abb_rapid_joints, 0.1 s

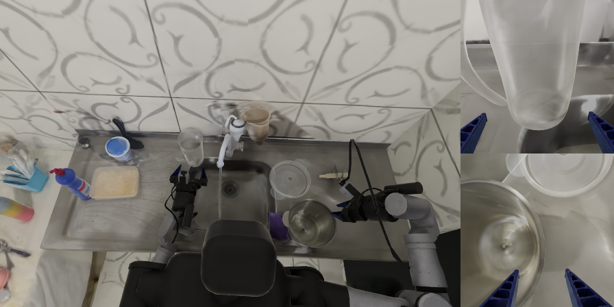R joints 33 -91 -47 -100 -120 81 -133, 299 -417 165, 26 43 -87, 69 -71 -14, 48. L joints -2 14 -15 -110 -34 26 45, 510 178 44, 99 -5 -13, -5 -100 1, 103. Camera 0 1 1128, 48 0 -88, 4 -100 2
T_ROB_R: MoveAbsJ [33.0,-91.2,-47.1,-99.9,-120.2,81.3,-132.5], vmax, fine, tool0;
T_ROB_R: g_MoveTo 47.9;
T_ROB_L: MoveAbsJ [-1.8,13.9,-15.5,-110.3,-33.7,25.7,44.6], vmax, fine, tool0;
T_ROB_L: g_MoveTo 103.4;

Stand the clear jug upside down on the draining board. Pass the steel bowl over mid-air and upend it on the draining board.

T_ROB_R: MoveAbsJ [33.2,-92.0,-44.5,-101.2,-120.0,78.3,-132.3], vmax, fine, tool0;
T_ROB_R: g_MoveTo 47.5;
T_ROB_L: MoveAbsJ [-4.7,14.5,-15.7,-106.9,-35.0,25.5,42.4], vmax, fine, tool0;
